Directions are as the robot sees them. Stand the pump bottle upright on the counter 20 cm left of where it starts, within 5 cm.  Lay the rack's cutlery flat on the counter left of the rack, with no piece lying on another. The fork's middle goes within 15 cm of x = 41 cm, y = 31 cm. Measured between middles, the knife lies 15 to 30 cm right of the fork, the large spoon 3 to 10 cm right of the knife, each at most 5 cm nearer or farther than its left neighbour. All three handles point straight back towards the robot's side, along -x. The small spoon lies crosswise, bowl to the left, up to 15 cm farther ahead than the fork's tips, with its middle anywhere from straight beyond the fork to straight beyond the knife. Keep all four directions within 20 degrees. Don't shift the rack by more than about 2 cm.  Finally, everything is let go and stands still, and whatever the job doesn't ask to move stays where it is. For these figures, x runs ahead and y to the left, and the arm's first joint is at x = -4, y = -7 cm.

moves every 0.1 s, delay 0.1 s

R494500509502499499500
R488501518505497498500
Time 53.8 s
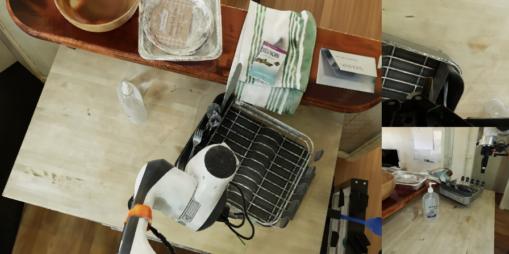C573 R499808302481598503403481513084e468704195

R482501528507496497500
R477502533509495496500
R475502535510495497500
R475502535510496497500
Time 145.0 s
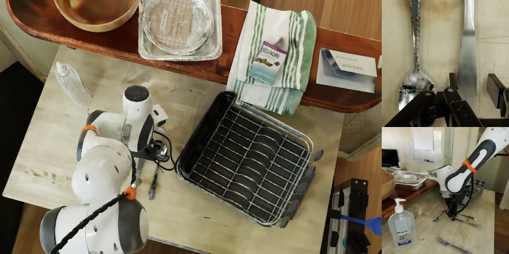C573 R459879339495596473403501524040e453736267

R499502501
hold
hold
hold
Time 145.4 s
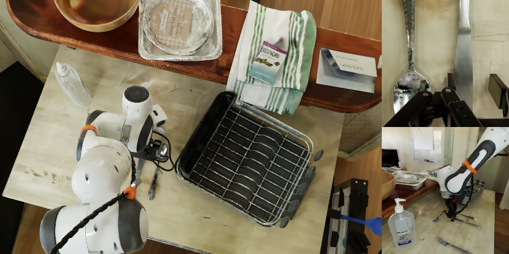C573 R459879339494596474403500524040e453737267

hold
hold
hold
hold
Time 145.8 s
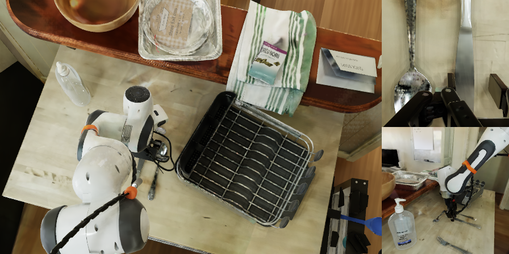C573 R459879339494596474403500524040e453736267

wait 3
R500487499
R500474499
R499452499
R498434497501500500500
R498421493502500498540
R499415488503501497540
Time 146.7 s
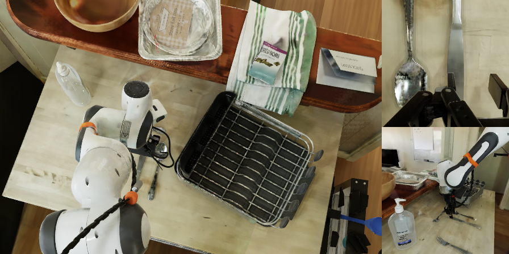C573 R457867343492597477403497523042e454730262

R497415484503501496540
R496417481503502496534
R496420480503502495525
R496422481503502495516
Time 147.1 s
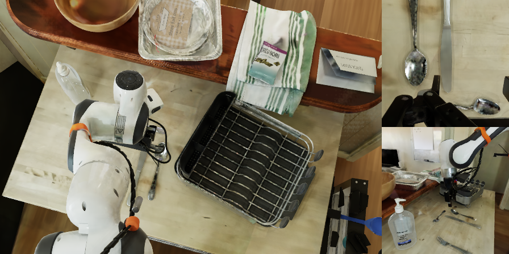C573 R455843343493598483403496523077e457719249

R497423481503502495507
R497424482503502495500
R499432483503502496500
R500441484502502496500
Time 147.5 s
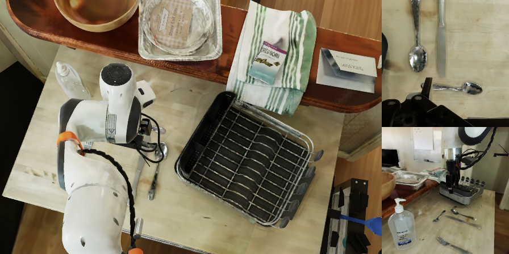C573 R453820342494599489403497523084e460712238

R502462485501502496500
R504481487499502496500
R504494489498502496500
R505500490497502496500
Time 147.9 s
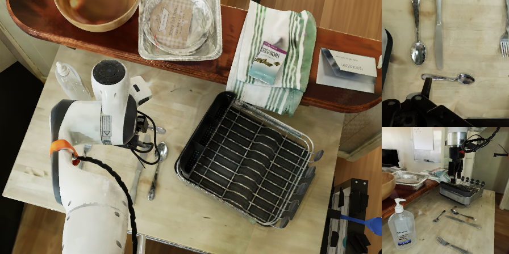C573 R452810341494600492403496524084e462709231

R505501490497502496500
R505500491498502496500
R503499493498502497500
R502498495
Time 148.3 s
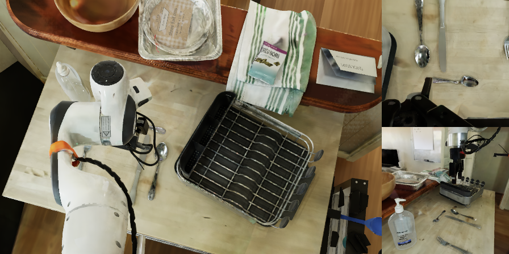C573 R453811339497599490403499525084e462709231

R501497497
R501497498
R501498499
hold
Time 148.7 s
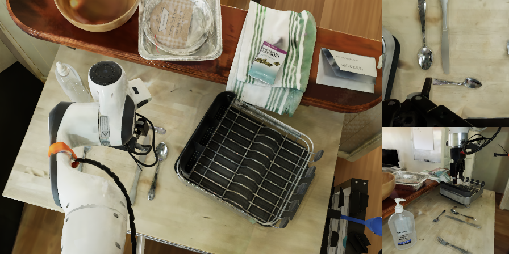C573 R454811339497599490403500526084e462709230

hold
hold
hold
hold
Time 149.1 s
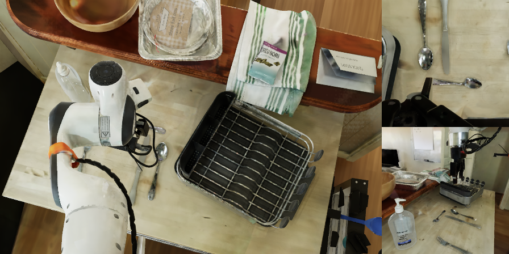C573 R454811338497599490403500526084e462708230

hold
hold
hold
hold
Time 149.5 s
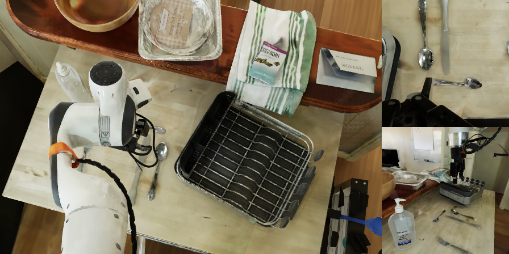C573 R454811338497599490403500526084e462708230

hold
hold
hold
hold
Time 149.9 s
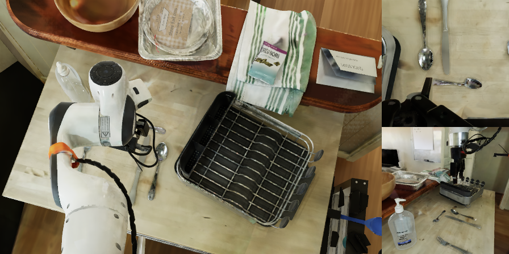C573 R454811338497599490403500526084e462708230

done
